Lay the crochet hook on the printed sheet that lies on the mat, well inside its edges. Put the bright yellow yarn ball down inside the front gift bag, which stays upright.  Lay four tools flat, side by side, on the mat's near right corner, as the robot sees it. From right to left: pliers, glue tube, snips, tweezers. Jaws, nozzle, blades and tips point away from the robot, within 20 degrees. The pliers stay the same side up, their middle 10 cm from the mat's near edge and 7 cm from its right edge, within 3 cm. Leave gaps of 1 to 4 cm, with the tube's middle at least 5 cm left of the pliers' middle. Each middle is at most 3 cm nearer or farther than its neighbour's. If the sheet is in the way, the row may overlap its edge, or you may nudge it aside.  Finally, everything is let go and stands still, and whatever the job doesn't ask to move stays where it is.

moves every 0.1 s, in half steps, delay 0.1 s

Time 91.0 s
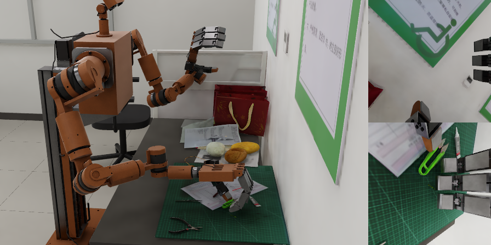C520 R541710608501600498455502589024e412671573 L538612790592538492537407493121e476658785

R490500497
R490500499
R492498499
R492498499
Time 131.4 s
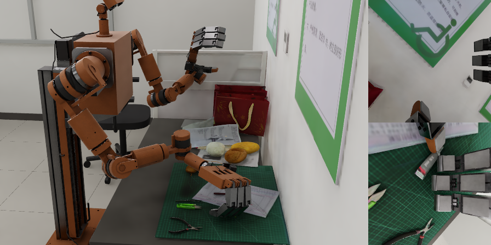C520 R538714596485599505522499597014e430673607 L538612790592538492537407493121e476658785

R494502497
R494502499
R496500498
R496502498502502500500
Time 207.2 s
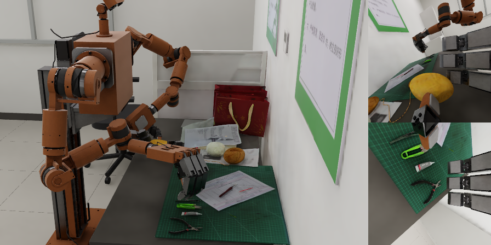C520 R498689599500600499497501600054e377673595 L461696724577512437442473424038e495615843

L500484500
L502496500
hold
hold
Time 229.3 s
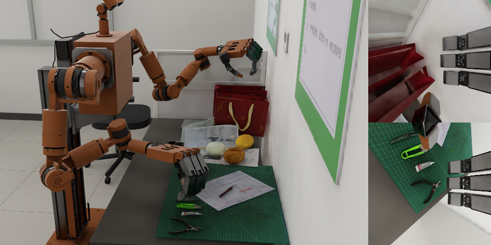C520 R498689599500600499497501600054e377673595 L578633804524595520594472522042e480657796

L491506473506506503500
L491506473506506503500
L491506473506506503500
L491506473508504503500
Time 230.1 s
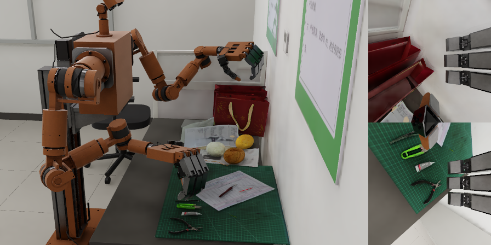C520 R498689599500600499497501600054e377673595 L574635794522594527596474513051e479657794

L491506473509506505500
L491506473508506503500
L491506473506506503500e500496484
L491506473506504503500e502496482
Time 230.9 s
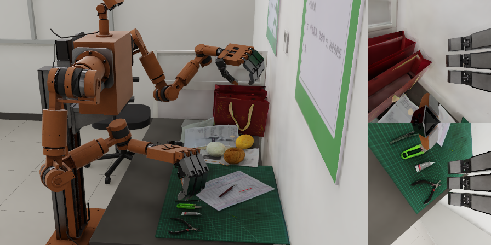C520 R498689599500600499497501600054e377673595 L570638784520592535597478503057e478657791

L495516476508504503500
L495518476508504503500
L493518477506504501500
L494518479506504501500
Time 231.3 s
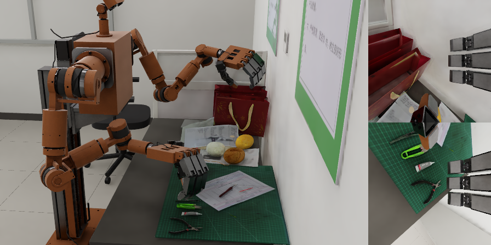C520 R498689599500600499497501600054e377673595 L569641779519590539598479499060e477657790

L494516479506504503500
L498518482506502503506
L498522484506502501506
L498526484506502501500
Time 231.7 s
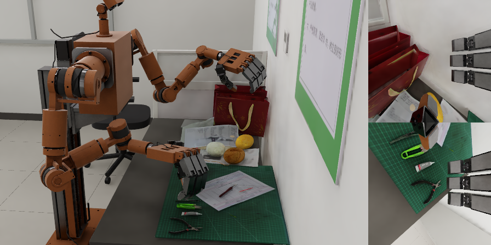C520 R498689599500600499497501600054e377673595 L569645775519588543598481496065e475658788

L498526484506502501500
L498524484506502501500
L498524484506502501500e488504483
L500524484506502501500
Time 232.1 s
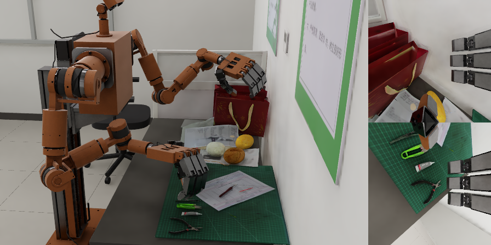C520 R498689599500600499497501600054e377673595 L568650772519586547598482494066e473660786

L498520486506502501500
L498520486506502501505
L498522486506502499505
L498524484506502501500
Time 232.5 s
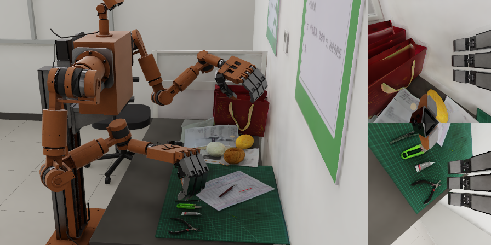C520 R498689599500600499497501600054e377673595 L568654769520584550598482491070e471661784

L498526484
L498524484506502501500
L498526484506502501500
L498526484506502501500e485510506
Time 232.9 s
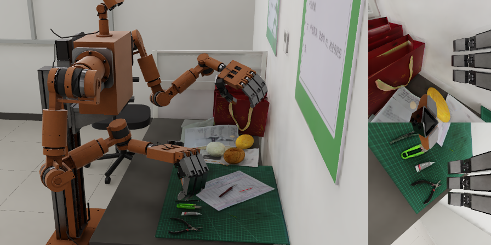C520 R498689599500600499497501600054e377673595 L568659766520582553598484489070e468662783

L499520488e489510509
L499520488506500499506
L500522486506500501506
L498524484506502501500
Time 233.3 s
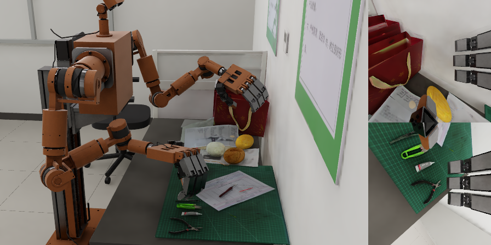C520 R498689599500600499497501600054e377673595 L568663763520580556598484488075e466663783

L498524484506502501500
L498526484506502501500
L498526484506502501500e491506509
L498524484506502501500e491506511
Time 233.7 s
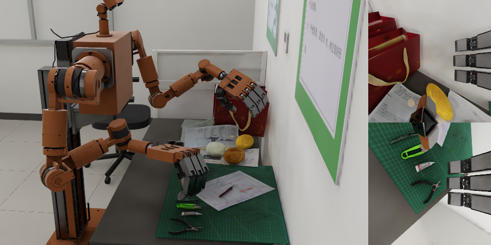C520 R498689599500600499497501600054e377673595 L568668759520578560598486486075e464664782

L501520490
L499520488506502501505
L498522486506502501505
L498522486506502501500
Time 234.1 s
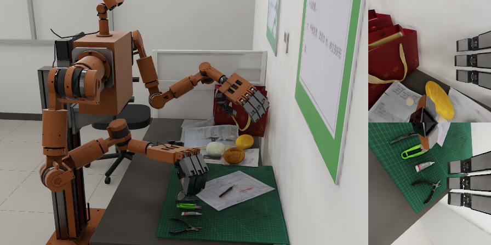C520 R498689599500600499497501600054e377673595 L567673757520575563598487484079e462665783

L499520488
L499516488504500500500
L499516490504500502500e497504510
L499516490504502502500e500504514
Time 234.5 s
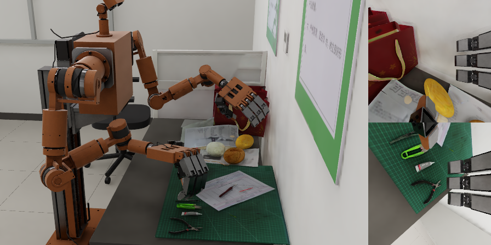C520 R498689599500600499497501600054e377673595 L567677754520573565598488483080e461666782

L501514494
L501510494504500500500
L499510494
L499510494
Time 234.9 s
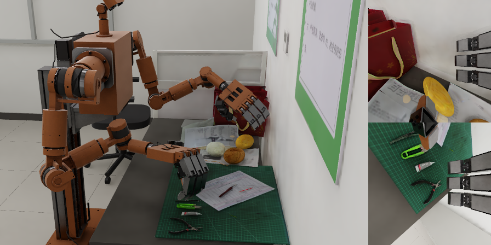C520 R498689599500600499497501600054e377673595 L567679752521572567598489482080e460666783

L499508494502502502500
L500506496
L500506496
L500506496e497504510
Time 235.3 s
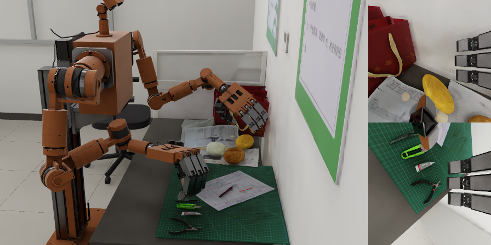C520 R498689599500600499497501600054e377673595 L567682751520571567598490481080e460666783

L500506496502500500500e499504512
L500506498
L500506498
L500504498
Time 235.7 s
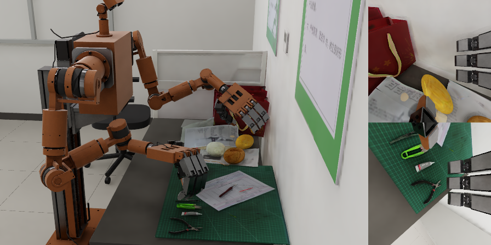C520 R498689599500600499497501600054e377673595 L567682750521571568598490481080e460666784

L500504496502500500500
L500504496
L500504498
L500504498502500500500
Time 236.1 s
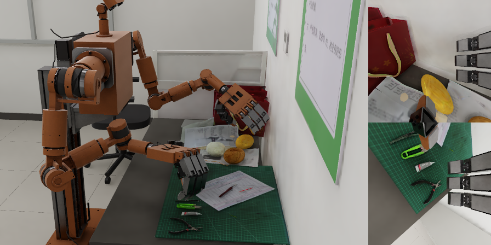C520 R498689599500600499497501600054e377673595 L567683750521570568598490481080e460666784

L500506498
L500506498
L500504496e503500510
L500504496502502502500e503500510
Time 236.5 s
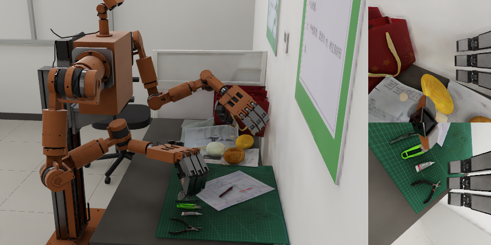C520 R498689599500600499497501600054e377673595 L567684749521569569598490481080e459667784

hold
hold
hold
hold
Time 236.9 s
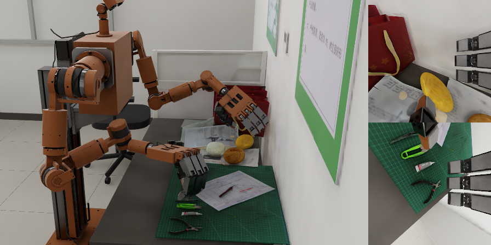C520 R498689599500600499497501600054e377673595 L567685749521569569598491480080e459667785

hold
L502512504
L503524508
L503518506
L503518506
L505522508
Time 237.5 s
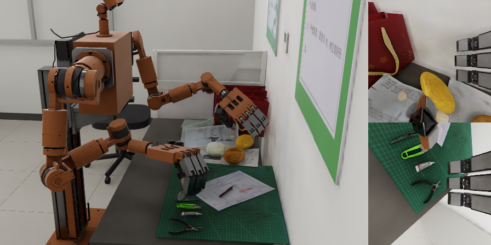C520 R498689599500600499497501600054e377673595 L567688750521569569597491479080e459667786

L503528508
L503528508
L503526508
L502516504
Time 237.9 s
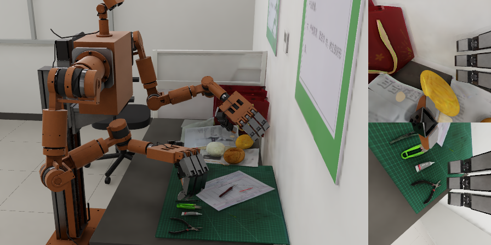C520 R498689599500600499497501600054e377673595 L568693751522569569597491479080e458668787

L500514502
L500516502
L500518502
L502518502
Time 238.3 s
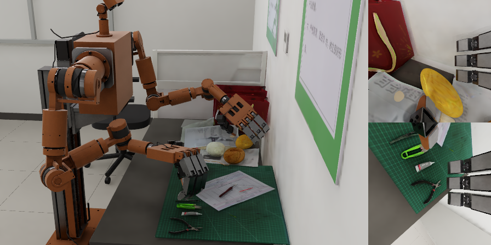C520 R498689599500600499497501600054e377673595 L568696752521569569597491479080e457668787

L502516502
L500514502
L500512502
L500510502
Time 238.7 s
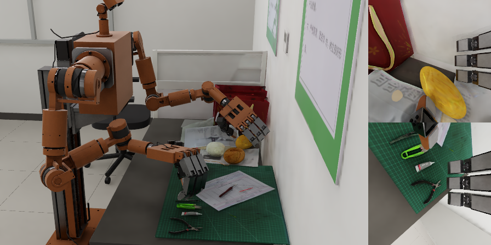C520 R498689599500600499497501600054e377673595 L569699752521569569597491479080e456669788

L500508500
L500510500
L500510500
L500508500
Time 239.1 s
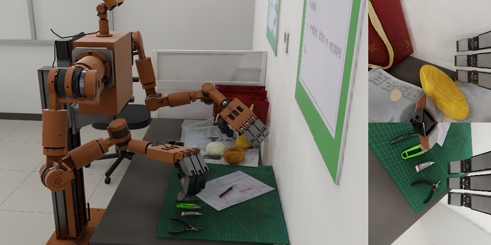C520 R498689599500600499497501600054e377673595 L569701752521569569597491479080e456669788

L500506500
L500504500
L500506500
L500506500
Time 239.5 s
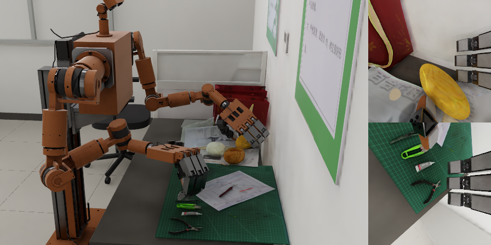C520 R498689599500600499497501600054e377673595 L569703752521569569597491479080e455669788

L500504500
L500504500
L500504502
L500504500
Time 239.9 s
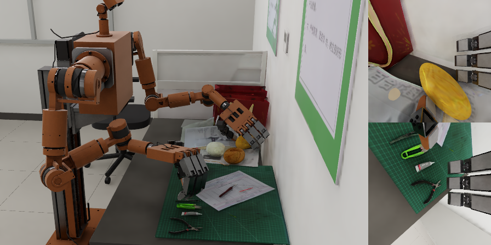C520 R498689599500600499497501600054e377673595 L569704752521569569597491479080e455669788

L500504500
L500506500
L500506500
L500504500
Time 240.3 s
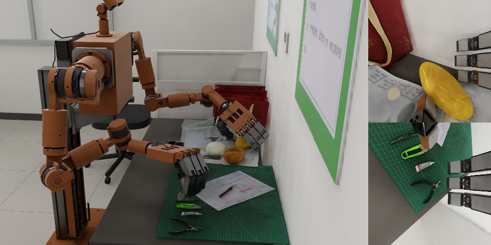C520 R498689599500600499497501600054e377673595 L569705752521569569597491479080e455669788

L500504500
hold
hold
hold
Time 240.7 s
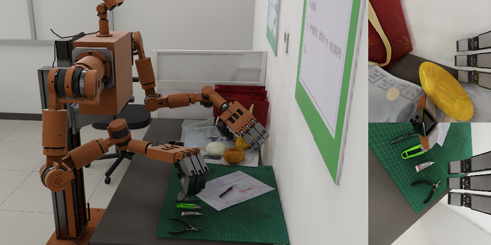C520 R498689599500600499497501600054e377673595 L569705752522569569597490479079e455669788

hold
L500500500500502500482
L500500500498504498482
L500500502500502498488
L500500500500500500483
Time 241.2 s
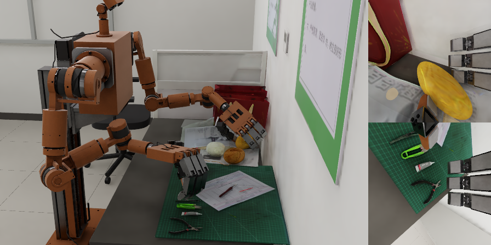C520 R498689599500600499497501600054e377673595 L569705752523569569597490478053e455669789

hold
hold
hold
hold
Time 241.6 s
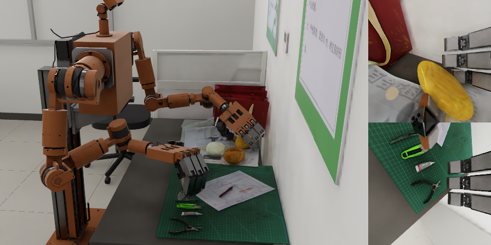C520 R498689599500600499497501600054e377673595 L569706753522569569597490478046e455670789

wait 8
L500492500
L498484500
L498478498
L498474498
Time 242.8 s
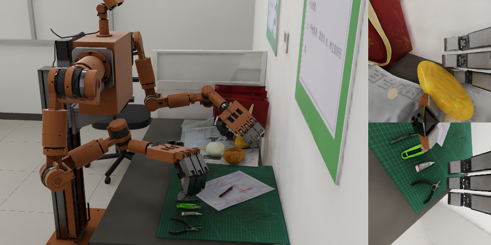C520 R498689599500600499497501600054e377673595 L568704752522569569597491478046e455670789

L498472500
L498472498
L496472498
L496472498
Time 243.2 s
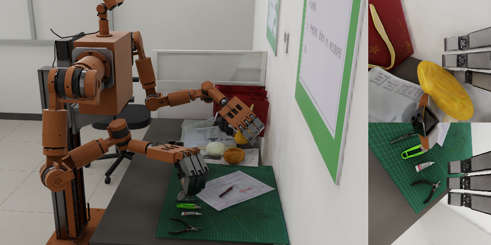C520 R498689599500600499497501600054e377673595 L568699752522569569597491478046e456669789

L498480498
L500492500
hold
hold
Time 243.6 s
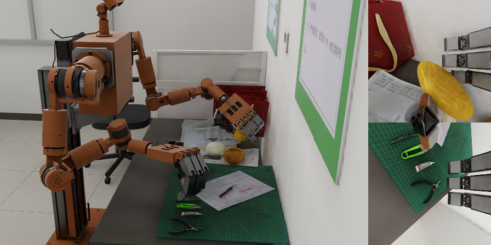C520 R498689599500600499497501600054e377673595 L567695752522569569597491478046e457669789

hold
L492490499500504502500
L485480496500506502500
L483476494500508500500
L490486497
